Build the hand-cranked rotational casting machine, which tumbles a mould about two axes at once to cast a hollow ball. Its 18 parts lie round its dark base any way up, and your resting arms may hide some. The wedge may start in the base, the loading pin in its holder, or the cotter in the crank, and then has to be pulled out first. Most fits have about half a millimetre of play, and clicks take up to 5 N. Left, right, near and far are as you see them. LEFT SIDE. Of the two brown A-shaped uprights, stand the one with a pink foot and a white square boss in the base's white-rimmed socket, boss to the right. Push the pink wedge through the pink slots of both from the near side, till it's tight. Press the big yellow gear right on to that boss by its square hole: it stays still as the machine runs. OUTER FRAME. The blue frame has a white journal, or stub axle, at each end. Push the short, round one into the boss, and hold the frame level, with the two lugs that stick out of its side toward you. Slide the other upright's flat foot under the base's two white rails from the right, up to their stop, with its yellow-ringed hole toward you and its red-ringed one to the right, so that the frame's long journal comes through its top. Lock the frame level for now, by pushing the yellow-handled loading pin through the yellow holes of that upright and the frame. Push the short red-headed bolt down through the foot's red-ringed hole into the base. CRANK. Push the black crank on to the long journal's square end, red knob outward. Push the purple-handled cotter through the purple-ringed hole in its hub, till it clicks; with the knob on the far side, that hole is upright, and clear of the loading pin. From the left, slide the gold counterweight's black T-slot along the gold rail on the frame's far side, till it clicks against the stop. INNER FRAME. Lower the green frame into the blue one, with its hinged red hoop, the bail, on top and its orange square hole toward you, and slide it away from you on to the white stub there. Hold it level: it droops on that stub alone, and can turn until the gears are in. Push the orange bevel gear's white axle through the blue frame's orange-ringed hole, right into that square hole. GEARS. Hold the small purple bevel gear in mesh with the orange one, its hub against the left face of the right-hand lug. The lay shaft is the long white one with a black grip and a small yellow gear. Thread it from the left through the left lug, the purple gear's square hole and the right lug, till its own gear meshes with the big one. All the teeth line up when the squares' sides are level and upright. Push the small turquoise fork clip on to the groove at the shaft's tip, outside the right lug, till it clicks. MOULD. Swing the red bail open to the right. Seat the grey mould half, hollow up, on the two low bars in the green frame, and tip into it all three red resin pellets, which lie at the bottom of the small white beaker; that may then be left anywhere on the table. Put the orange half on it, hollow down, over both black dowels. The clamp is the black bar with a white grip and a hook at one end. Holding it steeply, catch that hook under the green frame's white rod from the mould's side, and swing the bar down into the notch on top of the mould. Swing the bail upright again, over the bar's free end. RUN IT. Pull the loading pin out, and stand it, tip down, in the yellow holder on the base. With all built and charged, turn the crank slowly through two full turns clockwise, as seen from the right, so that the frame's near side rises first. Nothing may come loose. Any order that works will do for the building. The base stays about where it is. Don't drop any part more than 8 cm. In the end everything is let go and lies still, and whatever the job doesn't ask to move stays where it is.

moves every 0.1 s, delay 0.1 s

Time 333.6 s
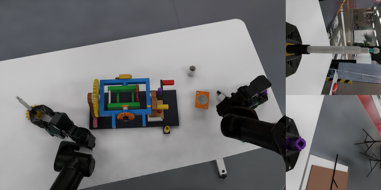C568 R623769362572556541550500413022e595674280 L394766343414519548548500587019e435711241

R500501499500500500489 L500500500500500500489
hold
hold
hold
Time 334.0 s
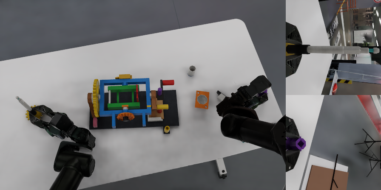C568 R623769362572556541550500413022e595674280 L394766343414519547548501588019e434711241

hold
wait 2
R500486499 L499486499
R500472500 L499471499
R493455501502499504490 L495459499493504501490
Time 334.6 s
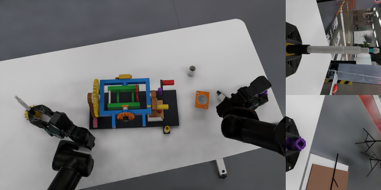C568 R623767360572557541550499413022e598672279 L393762342414519546548501588019e430711239

R484446500504498507490 L490456496486507502490
R478444497506498510490 L486454496485509503490
R475445496506497512490e533474470 L486459496485510503490e462489481
R470448494506497514490e530479468 L486463496485510503490e472490484
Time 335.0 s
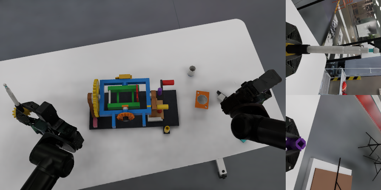C568 R616748358564562545552507415022e609659273 L388746340417527550555521581019e409707231

R467451492506498515490 L485467494485508503490
R466463491505498513490 L487471496488508504490
R468473492505498512490 L490474499490507503490
R469479491504498511490 L491479498490507503490e490493498
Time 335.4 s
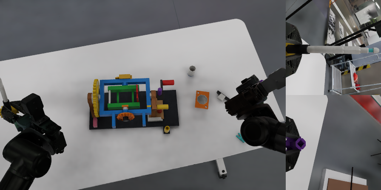C568 R603732353550571550552522417022e618653263 L383736338423535553563539567019e399702227

R481484497504499507490 L494484500495504502490e499501497
R480487496504499507490 L495487498496503501490
R473488492503498510490 L496487496492506502490
R466487490503498512490 L492480496491507503490
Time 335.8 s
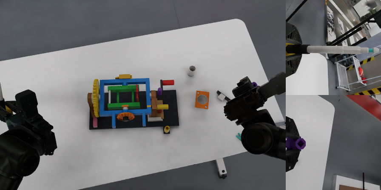C568 R593728349540575554551531419022e621651260 L381731337426540554567548557019e396699227

R480489495503499507490 L494483499495504502490e498498501
R479492495503499508490 L496485498495505502490e501501500
R473493491503499511490 L498487494492507502490
R466491489503498512490 L495481494491507503490
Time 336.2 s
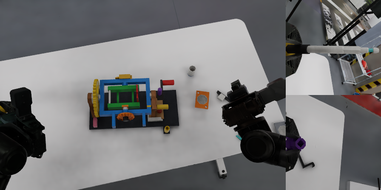C568 R582725345528578556547540421022e622651258 L379725335430544556570556545019e393696227

R466492489502498512490 L497479494491507504490
R466494489502498513490 L499480493492508504490
R467494489502499513490 L501482492492508504490
R467495489502499512490 L503485490492508504490
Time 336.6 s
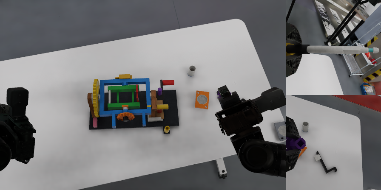C568 R568724340512581558541549423022e622651256 L379719332434549557572564528019e389691229

R466496489502498512490 L507487490492509503490
R466497489501498512490 L507488490492509503490e465443501
R466496489501498512490 L508490490492508505490e469443503
R465496489501498513490 L508494489491509506490
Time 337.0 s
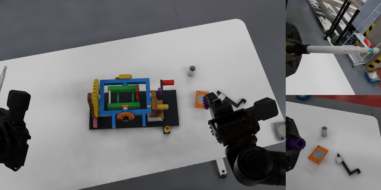C568 R554724334496581558533556424022e622651257 L382715327440554558572568511019e381679229

R465497489500498513490 L513497490491510505490
R480496495501499507490e499509500 L507497495496506503490
R480496495501499507490e498512500 L508498495496506503490
R472501489499500510490 L512500492493508503490
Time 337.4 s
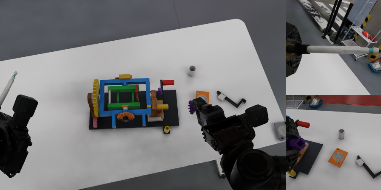C568 R543723330483580558526560425022e622653257 L386714324443558559569572496019e377668231

R465499488499499511490 L514499492493510504490e497484505
R477496494500499507490 L508498496496506503490
R479497494500499507490e498513499 L510500495495507503490
R472498492500499510490e496523497 L513501493494509503490
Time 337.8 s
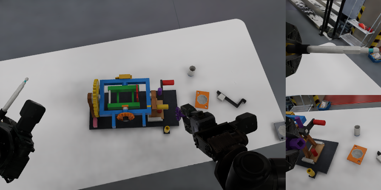C568 R532723325472578556519562424022e620657258 L391714321447561559565574483019e376663232

R465500487499498511490 L516501493493510503490e500486507
R478500492499499507490 L510500496496506502490e499484506
R479500493499499506490 L509500497496507503490
R472500491500499508490 L513503495494509504490
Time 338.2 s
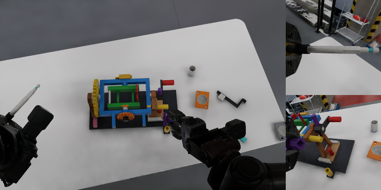C568 R521724321461575554514562423022e618666258 L395715319452564560560574470019e376660234

R465500488499499510490e486536497 L518504494493511504490
R478500492499499506490e490530494 L512502497496507502490e501487506
R479504490498500505490 L512502497496507502490e500485506
R473505489499499507490 L513502497495509504490
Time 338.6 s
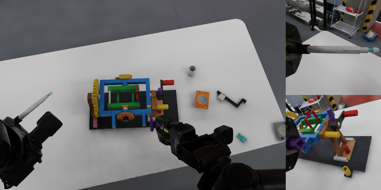C568 R510724316453572552508562422022e614677257 L401717317456567560554573457019e377657237

R465505486499498508490e481534493 L517505496494511504490
R480504492499499504490e485529491 L512503497496507502490
R481514497497500505490 L515505498496509502490e503489508
R479521505499500506490 L521508497494513504490e506482513
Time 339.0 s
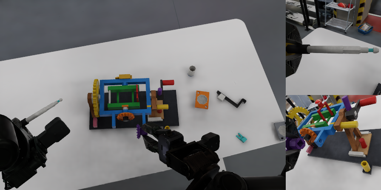C568 R499726312446568549505561421022e608687255 L406719315461570559545571446019e378655241

R483519504499500504490 L519504498495511504490
R496516509e493513490 L521507499495512504490
R502514515e496510489 L526512500493516505490
R505511512 L532514499493518506490e514482521
